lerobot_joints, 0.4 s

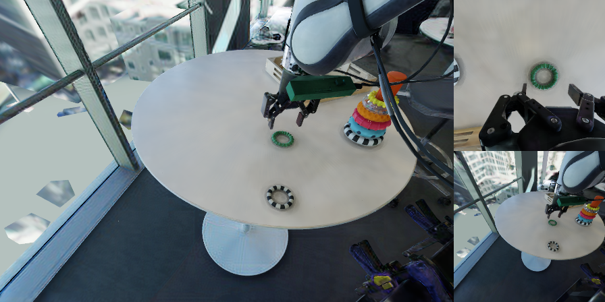R joints 19 28 -8 -111 8 139 26, 611 124 49, -1 2 -100, 32 95 1, 79. Camera 276 493 443, 60 -33 -73, -48 -88 1
{"j1.pos": 18.9, "j2.pos": 28.3, "j3.pos": -8.1, "j4.pos": -111.1, "j5.pos": 7.7, "j6.pos": 139.1, "j7.pos": 25.7, "grip.pos": 90}

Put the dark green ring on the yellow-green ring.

{"j1.pos": 20.1, "j2.pos": 30.9, "j3.pos": -8.5, "j4.pos": -111.7, "j5.pos": 7.3, "j6.pos": 142.1, "j7.pos": 28.4, "grip.pos": 90}
